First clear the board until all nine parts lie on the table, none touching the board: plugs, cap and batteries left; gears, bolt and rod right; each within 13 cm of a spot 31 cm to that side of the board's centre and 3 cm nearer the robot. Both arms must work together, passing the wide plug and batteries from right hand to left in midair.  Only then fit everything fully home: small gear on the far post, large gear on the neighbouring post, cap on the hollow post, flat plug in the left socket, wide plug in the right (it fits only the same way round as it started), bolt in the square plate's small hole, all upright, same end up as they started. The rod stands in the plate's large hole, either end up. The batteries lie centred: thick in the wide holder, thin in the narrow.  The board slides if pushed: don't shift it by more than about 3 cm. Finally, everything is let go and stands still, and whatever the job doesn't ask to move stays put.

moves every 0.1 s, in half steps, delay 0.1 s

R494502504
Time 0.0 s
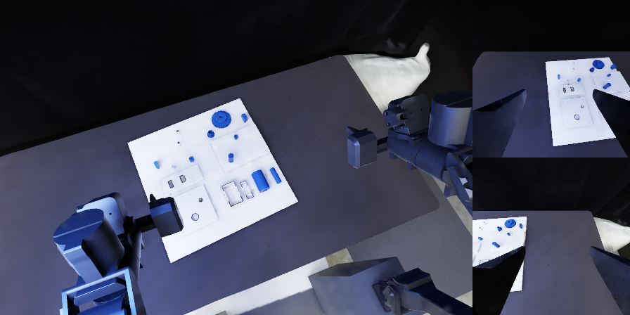C567 R566628325474562574594500534085 L449632282474565572594500534086

R475512514496494498500
R449526531492488498500
R423538542488484496500
R401552547487480494500
R381570546486476493500
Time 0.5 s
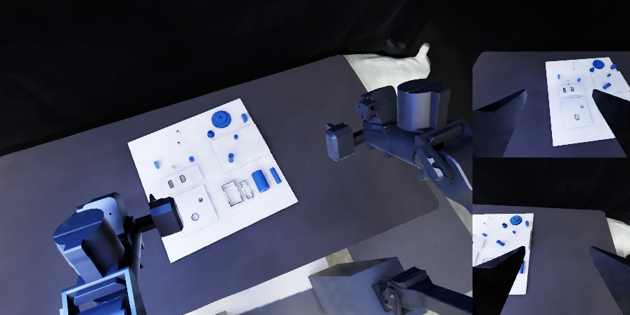C567 R554634331469567567591500542085 L449632282474565572594500534086

R362586539484474492500
R351602527483472489500
R349614512484472488500
R353620499486474488500
R365622485486476488500
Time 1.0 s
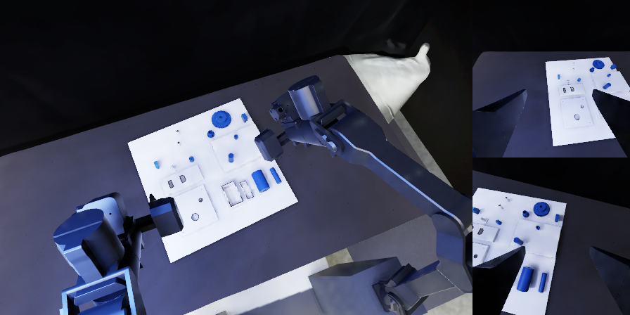C567 R516663337461580546576500564085 L449632282474565572594500534086

R381614475489478490500
R405600471491480491500
R428578474493486492500
R459546484496492496500
R483518494
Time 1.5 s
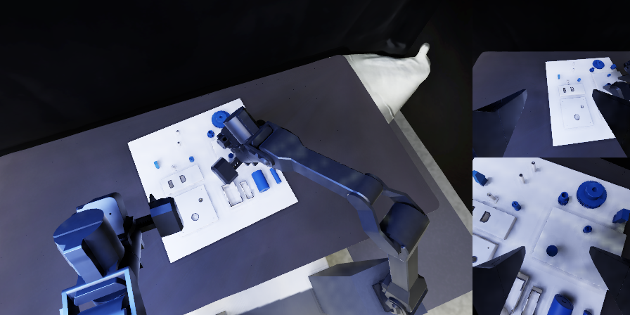C567 R495685331462586534566500575085 L449632282474565572594500534086

hold
hold
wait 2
R503508499500502500495
R503516499500502500495
R504516500500502500492
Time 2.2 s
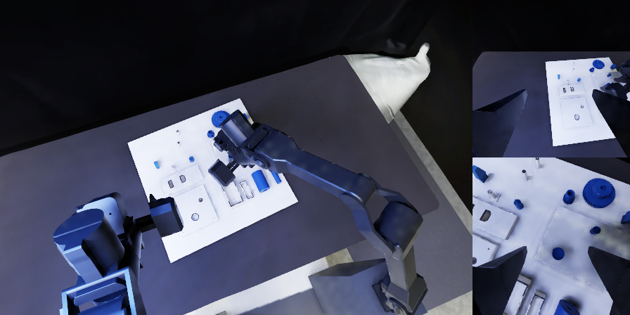C567 R494687330462586533566501575078 L449632282474565572594500534086

R504514500500502500492
R503516499500500500492
R500510500500500500492
R500504500498500499492
R500502500498500499492
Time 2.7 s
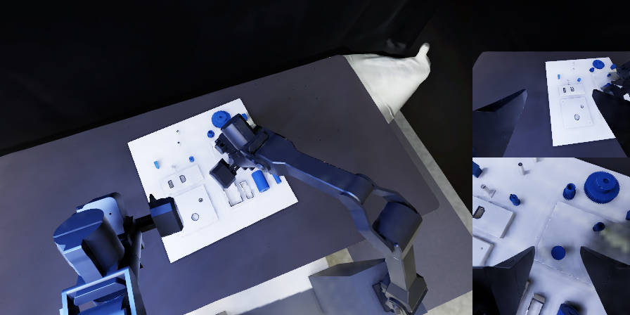C567 R494689330462586534567500574059 L449632282474565572594500534086

R500502500500500500492
R502500501500500500492
R503502499500500500492
R500500500500500500492
R500500500500500500492
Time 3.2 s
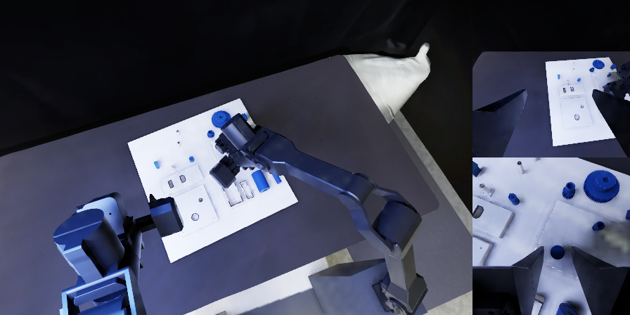C567 R495689330462586534567500574040 L449632282474565572594500534086

R500500500500500500492
R498502499500500500492
R500498500500500500492
R502500501500500500492
R500502500500500500494
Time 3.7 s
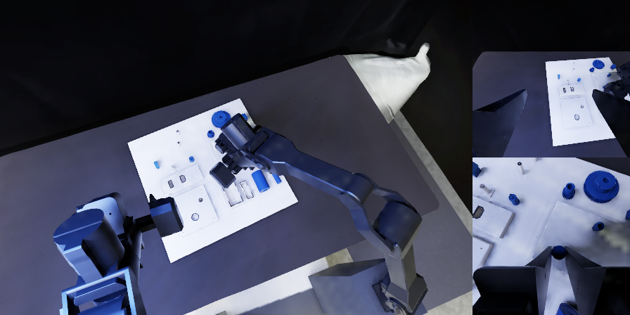C567 R495689330462586534567500574017 L449632282474565572594500534086

R500500500500500500493
R498500499500500500494
R502500501500500500495
R500500500500500500495
hold
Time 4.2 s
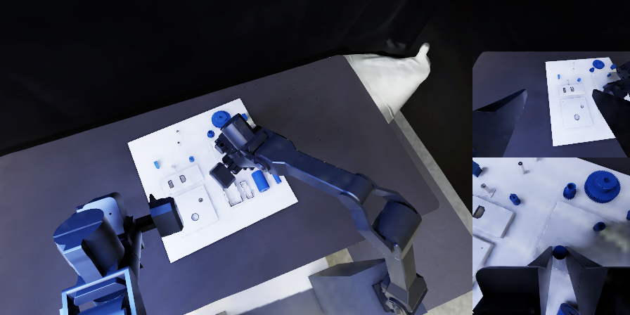C567 R494689330462586533567501575013 L449632282474565572594500534086

R500488500500500500506
R500476500
R500474500
R500472500
R500472500
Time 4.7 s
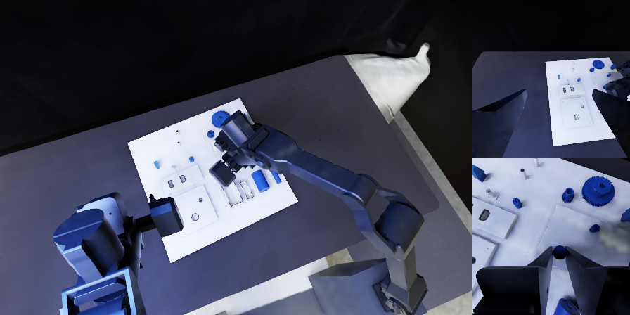C567 R495685330462586533567501574013 L449632282474565572594500534086

R500476500
R500486500
R498494499
hold
hold
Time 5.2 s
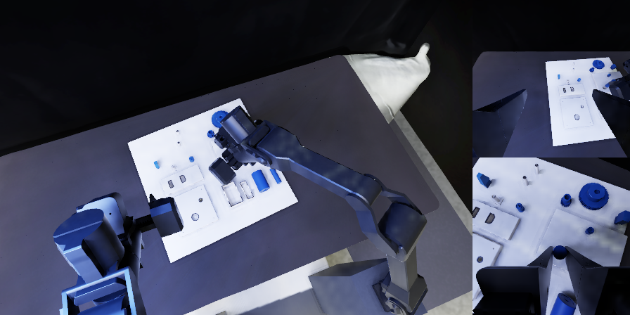C567 R495682330462586533567501574013 L449632282474565572594500534086

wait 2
R516500508500504500500
R555502529500512500500
R610506552500524500500
R657510562500534500500
R688514557500542500500
R699516540500544500500
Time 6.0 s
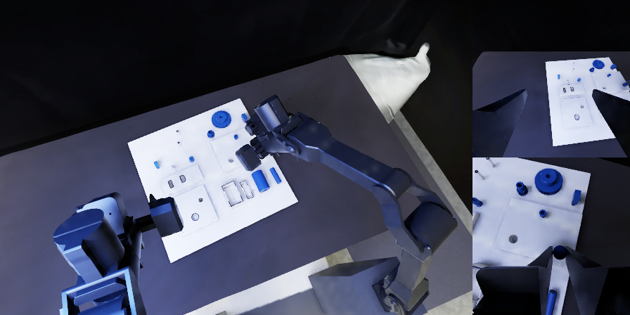C567 R519683340469586540579501561013 L449632282474565572594500534086

R696520519500544500500
R674520501500538500500
R634518490500530500500
R581512489500518500500
R531504495500508500500
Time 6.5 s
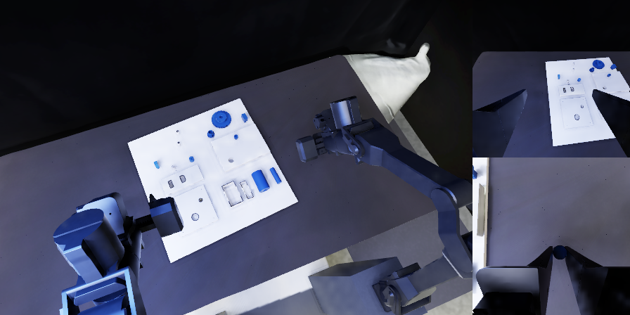C567 R562687343484586548595500531013 L449632282474565572594500534086

R505502498
hold
hold
hold
R500506500501500503500
R498512499
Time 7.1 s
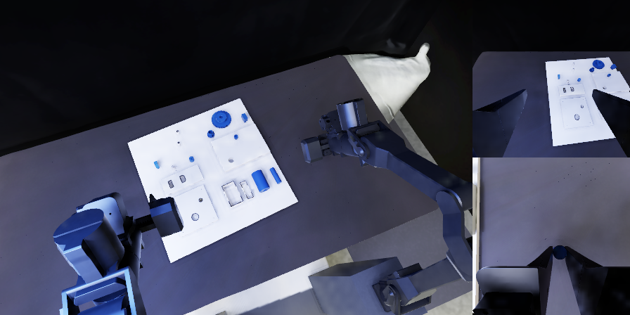C567 R562688343484586548595501531013 L449632282474565572594500534086

R498516499
R500512500
R498512499
R500512500
R500508500
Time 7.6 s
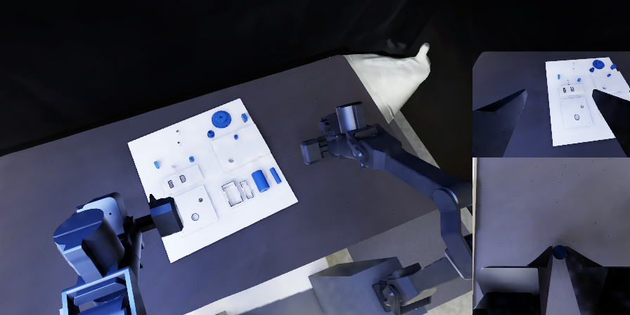C567 R562691343483586549595501531013 L449632282474565572594500534086

R501504498
R499502497500500500523
R500500500500500500523
R501502498500500500514
hold
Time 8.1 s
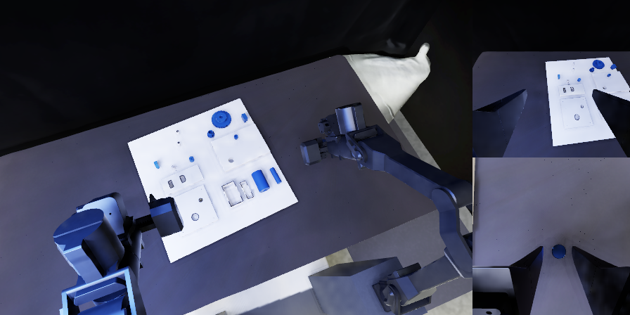C567 R562691343483586549595501531037 L449632282474565572594500534086

hold
hold
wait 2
R500490500
R500476500
R500470500
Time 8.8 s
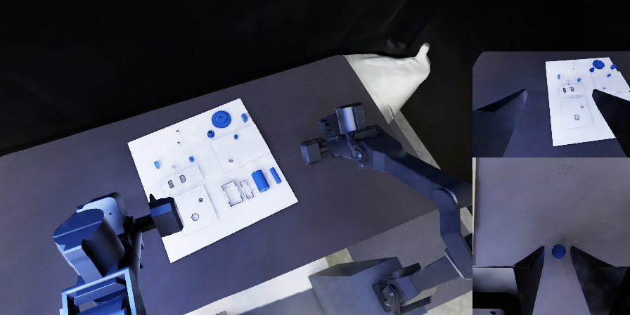C567 R562689343483586549595501530034 L449632282474565572594500534086

R498470499
R499468502
R500470500
R502482501
R500494500
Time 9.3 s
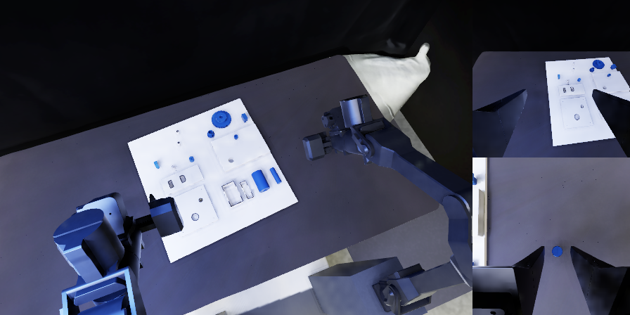C567 R562682343483585549595501530034 L449632282474565572594500534086

hold
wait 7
R491498505500498500500
R471496514500492500500
R440494526500488500500
R410494534500482500500
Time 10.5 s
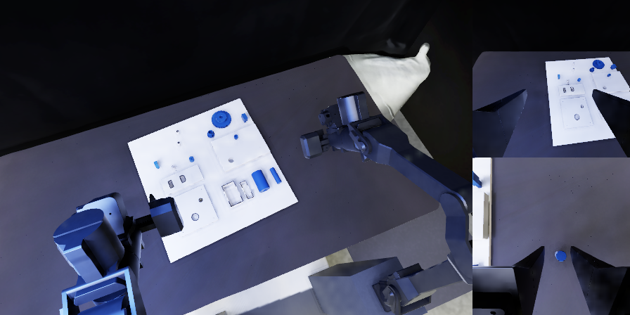C567 R557682346481585548594501534034 L449632282474565572594500534086

R387496536500478500500
R368500533501474498500
R355506522501472498500
R350510511501472498500
R355514500498474499500
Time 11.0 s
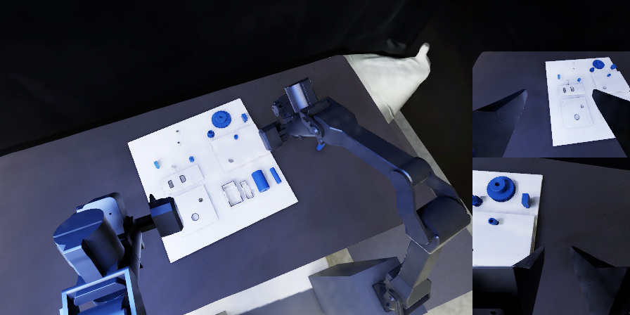C567 R523683352471586543584501554034 L449632282474565572594500534086

R365516489500476500500
R387518485500480500500
R413516482500484500500
R450510489500492500500
R479506497
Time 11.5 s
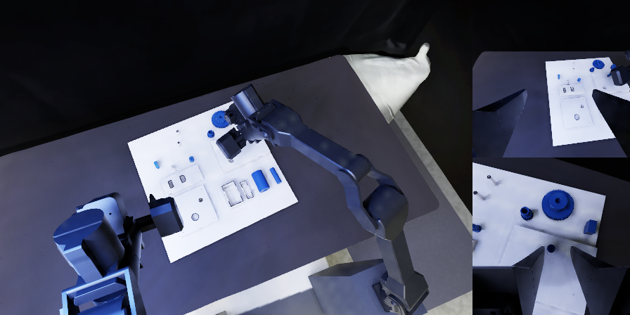C567 R499687348465586538575501566034 L449632282474565572594500534086

R496500500
hold
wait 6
R500510500
R502520501
R501524498
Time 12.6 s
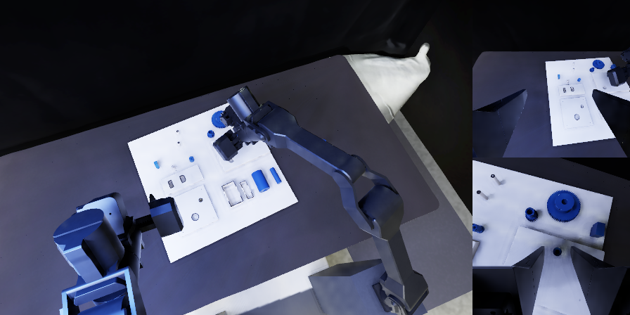C567 R498688348465586538574501567034 L449632282474565572594500534086

R500522500
R501520503
R500512500
R500506500
hold
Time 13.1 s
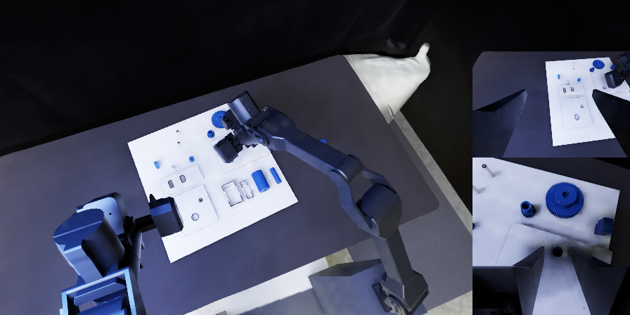C567 R498692348465586537574501567034 L449632282474565572594500534086

R500500500500500500495
R500502500500500500495
R500502500500500500492
R500500500500500500492
R500502500500500500492
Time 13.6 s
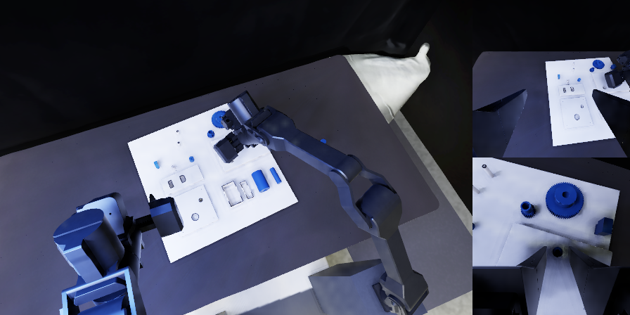C567 R498692348465586538574501567014 L449632282474565572594500534086

R500498500500500500494
R500500500500500500493
R500500500500500500495
hold
hold
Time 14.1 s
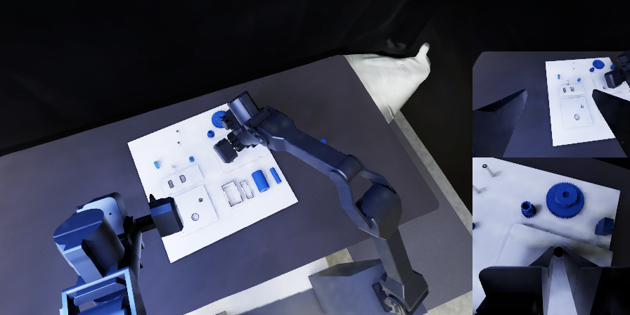C567 R498692348465586537574501567009 L449632282474565572594500534086

hold
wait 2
R500488500
R501476503
R500474500
R500472500
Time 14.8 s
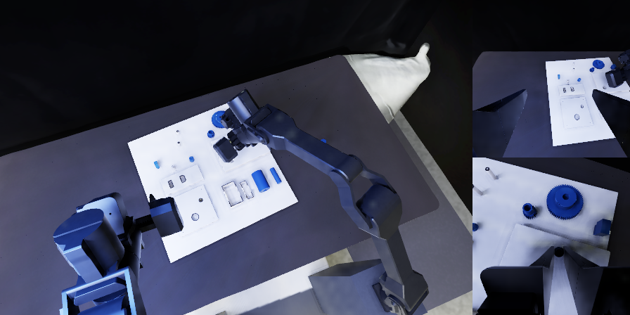C567 R498690348465586537574501567009 L449632282474565572594500534086

R500470500
R500472500
R499484502
R499494502
hold
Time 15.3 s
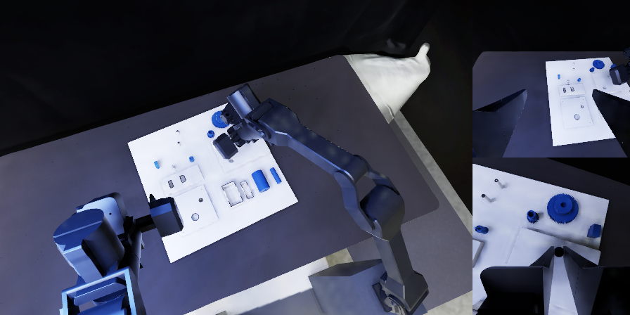C567 R498685348465586537574501567009 L449632282474565572594500534086

hold
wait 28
R512504504
R547504519501508498500
R589506533500518500500
R627508540500526500500
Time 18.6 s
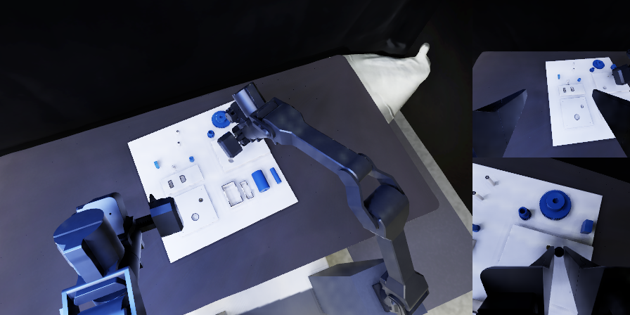C567 R507686351468586539578501563009 L449632282474565572594500534086

R652514535500532500500
R662516524500532500500
R656518510500530500500
R640516497502528501500
R610514490502522501500
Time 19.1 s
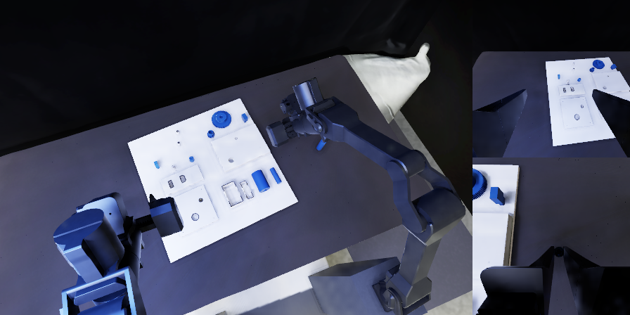C567 R541689356478586545591501542009 L449632282474565572594500534086

R567508491500514500500
R524500496
R503498499
hold
hold
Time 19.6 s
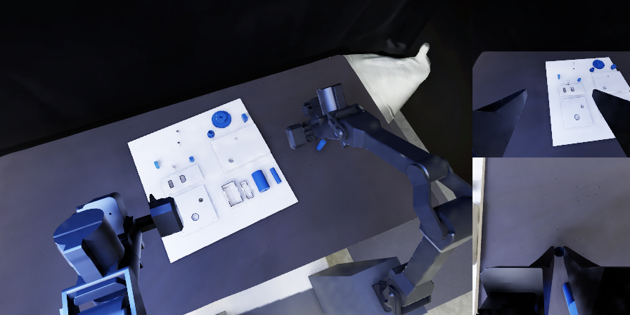C567 R553690355482586547594500535009 L449632282474565572594500534086

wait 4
R502506501
R500514500
R503516499
R502512501
R500510500
R500510500
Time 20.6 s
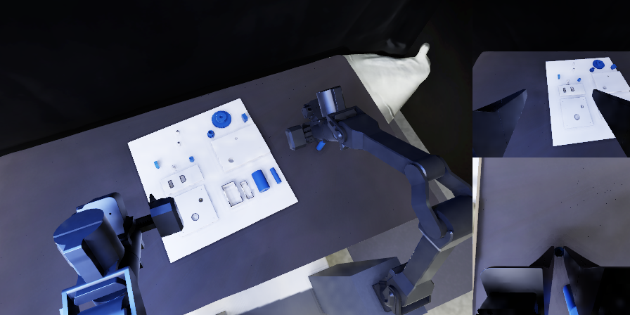C567 R553693355482586548594500534009 L449632282474565572594500534086

R498506499
R500504500
R498502499500498500523
R500500500500500500523
R498500499500500500516
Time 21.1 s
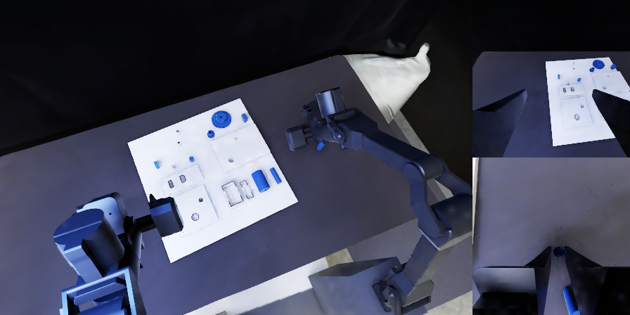C567 R553694355482586548594500534025 L449632282474565572594500534086

hold
hold
hold
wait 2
R500488500499500502509
R502474501500500500509
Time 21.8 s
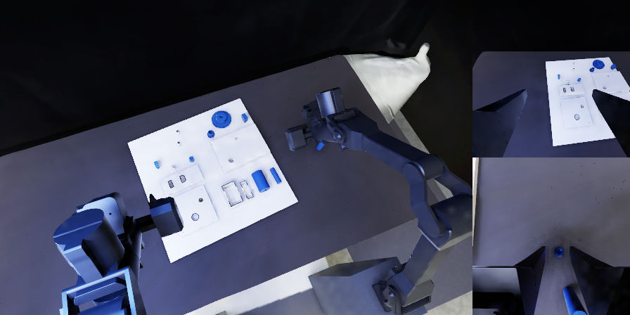C567 R553694355482586547594500534035 L449632282474565572594500534086

R500480500500500500505
R499478502502500501509
R500476500500500500509
R500480500500500500506
R500492500
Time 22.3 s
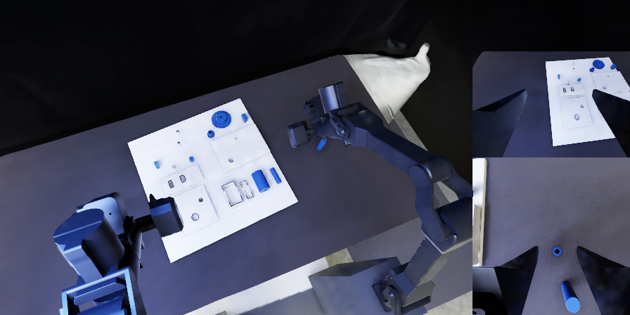C567 R553688355482586548594501534051 L449632282474565572594500534086

hold
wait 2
R491498505502498501500
R469496518504494502500
R436492535507490504500
R404488546511484505500
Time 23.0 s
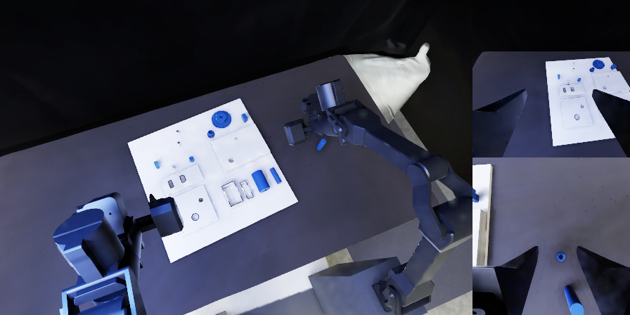C567 R547687358479585549593501538051 L449632282474565572594500534086

R380488550513480506500
R361490547514478507500
R347492538516478508500
R341498524516476508500
R347500512515478510500
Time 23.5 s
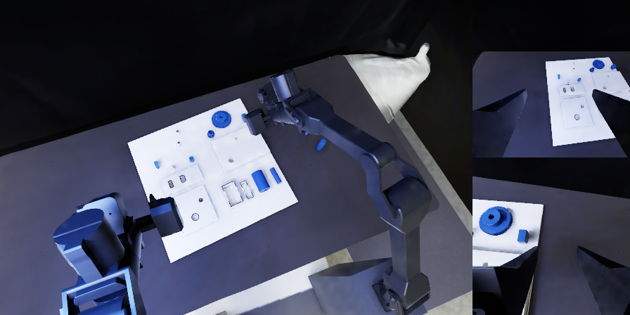C567 R517686368466578553585501553051 L449632282474565572594500534086

R360500500513480509500
R381500493512482508500
R411502490508486506500
R448502492504492504500
R479502498
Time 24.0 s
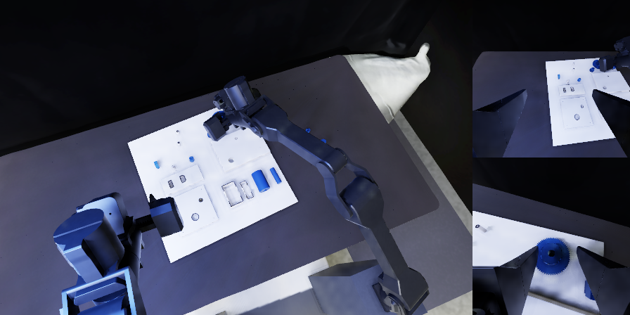C567 R487688367453570554576500565051 L449632282474565572594500534086

R496498503
hold
hold
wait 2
R500510500
R498522499
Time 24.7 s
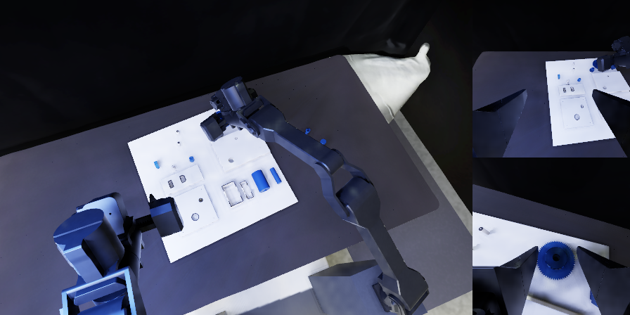C567 R486688367453570554576500566051 L449632282474565572594500534086

R500522500
R500520500
R500520500
R498510499
R499506497
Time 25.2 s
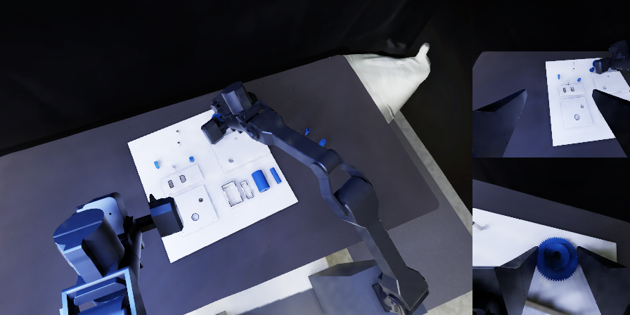C567 R486693367453570554576500566051 L449632282474565572594500534086

R502500501500500500495
R500500500498500499495
R498498499499500502492
R496498498499500502492
R501504498498500499492
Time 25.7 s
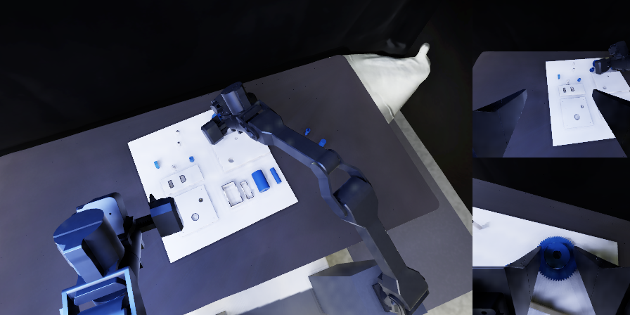C567 R486693367453570554576501566037 L449632282474565572594500534086

R499498502500500500492
R500500500500500500492
R500502500500500500492
R500500500500500500492
R500502500500500500495
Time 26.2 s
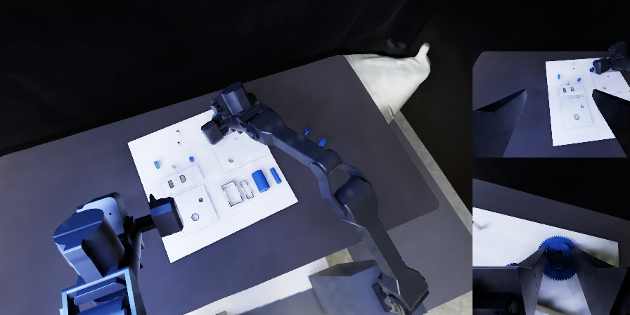C567 R486693367453570554576501565030 L449632282474565572594500534086

R500500500500500500506
R500488500
R500476500
R499468497
R500468500
